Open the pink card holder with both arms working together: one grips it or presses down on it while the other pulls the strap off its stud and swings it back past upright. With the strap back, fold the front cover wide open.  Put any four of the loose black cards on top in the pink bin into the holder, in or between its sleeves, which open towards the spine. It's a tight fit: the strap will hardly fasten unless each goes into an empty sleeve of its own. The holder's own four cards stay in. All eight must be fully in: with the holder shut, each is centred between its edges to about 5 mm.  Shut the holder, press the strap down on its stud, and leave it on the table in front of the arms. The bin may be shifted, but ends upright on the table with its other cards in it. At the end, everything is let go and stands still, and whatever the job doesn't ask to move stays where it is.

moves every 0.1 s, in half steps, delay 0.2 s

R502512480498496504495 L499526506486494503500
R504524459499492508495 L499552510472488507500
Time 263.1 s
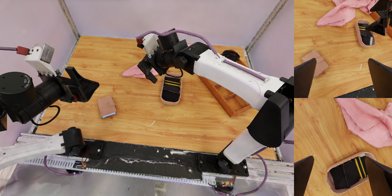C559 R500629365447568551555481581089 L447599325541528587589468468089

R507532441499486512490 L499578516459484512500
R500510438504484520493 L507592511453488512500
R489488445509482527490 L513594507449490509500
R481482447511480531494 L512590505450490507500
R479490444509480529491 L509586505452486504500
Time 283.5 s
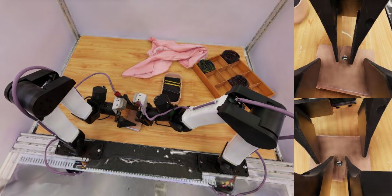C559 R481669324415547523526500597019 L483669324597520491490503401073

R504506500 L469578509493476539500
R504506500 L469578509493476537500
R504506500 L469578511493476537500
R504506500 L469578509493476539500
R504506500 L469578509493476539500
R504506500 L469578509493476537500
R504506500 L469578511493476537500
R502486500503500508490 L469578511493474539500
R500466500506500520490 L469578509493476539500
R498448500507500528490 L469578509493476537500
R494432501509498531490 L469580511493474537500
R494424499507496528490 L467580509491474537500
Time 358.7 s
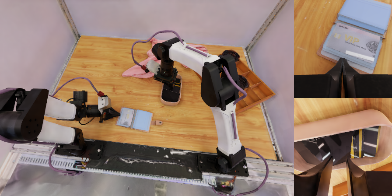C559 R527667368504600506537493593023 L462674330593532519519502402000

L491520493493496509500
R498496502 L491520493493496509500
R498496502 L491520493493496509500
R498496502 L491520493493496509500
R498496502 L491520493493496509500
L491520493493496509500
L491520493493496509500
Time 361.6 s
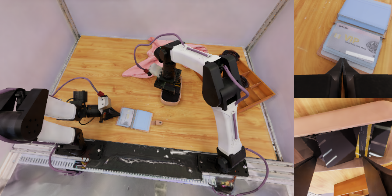C559 R531670365506600502537496593080 L462674330593532519519502402000

R503484506506500503500 L491520493493496509500
R501488506 L491520493493496509500
R500492504 L491520493493496509500
L491520493493496509500
L491520493493496509500
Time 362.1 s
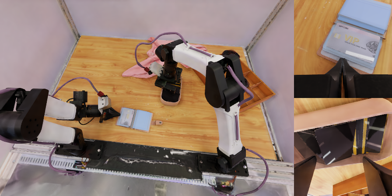C559 R531668366504600506537493593080 L462674330593532519519502402000

L491520493493496509500
R500502498500500500460 L491520493493496509500
R500502498500500500460 L491520493493496509500
R500502498500500500471 L491520493493496509500
L491520493493496509500
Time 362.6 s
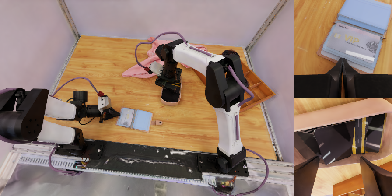C559 R531668366504600505537493593042 L462674330593532519519502402000

L491520493493496509500
L491520493493496509500
L491520493493496509500
R500498500500500500490 L491520493493496509500
R500498500500500500490 L491520493493496509500
R500498500500500500492 L491520493493496509500
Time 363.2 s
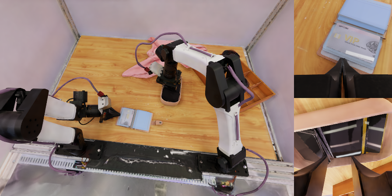C559 R531668366504600505537493593038 L462674330593532519519502402000

L491520493493496509500
L491520493493496509500
L491520493493496509500
L491520493493496509500
L491520493493496509500
L491520493493496509500
L491520493493496509500
L491520493493496509500
L491520493493496509500
L491520493493496509500
L491520493493496509500
R500488500500500500505 L491520493493496509500
R500476500500500500505 L491520493493496509500
R486472479508496499522 L491520493493496509500
R473470464516492501519 L491520493493496509500
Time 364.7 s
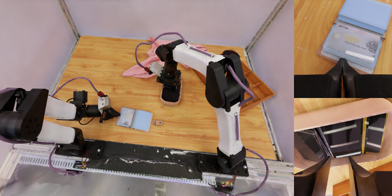C559 R531668366504600506537493593034 L462674330593532519519502402000

R468474453520492498513 L491520493493496509500
R469488465516494501500 L491520493493496509500
R470504481516498501512 L491520493493496509500
R481518488514502499512 L491520493493496509500
R486520483512504497509 L491520493493496509500
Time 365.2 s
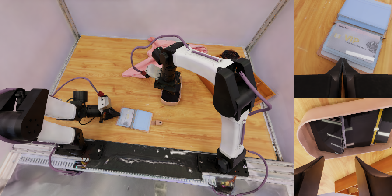C559 R526661358502599513529487595056 L462674330593532519519502402000

R483512486512502499500 L491520493493496509500
R479506490512502501500 L491520493493496509500
R486512497510504501500 L491520493493496509500
R492520501508506501500 L491520493493496509500
R494528503506506499500 L491520493493496509500
